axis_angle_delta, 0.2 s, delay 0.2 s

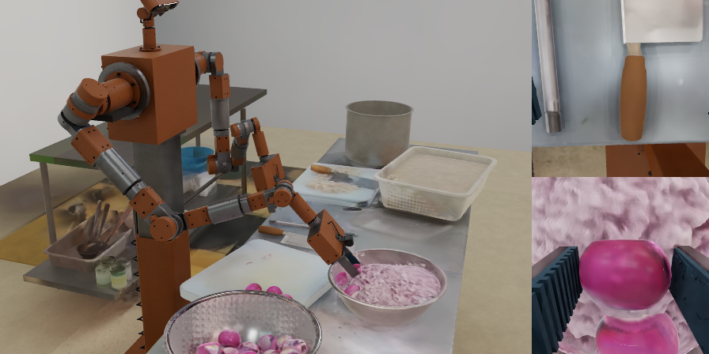R 704 -201 131, 66 12 -75, 18 -98 0, 44. L 350 185 115, 27 -2 -96, -3 -100 1, 87. Camera 988 -1677 933, -32 88 -34, 94 34 0

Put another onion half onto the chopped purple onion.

right position: 0.1 0.0 -0.4; rotation: -0.28 0.96 -0.03 0.1; gripper: 0.0
left rotation: -0.87 -0.33 0.36 0.1; gripper: 8.8
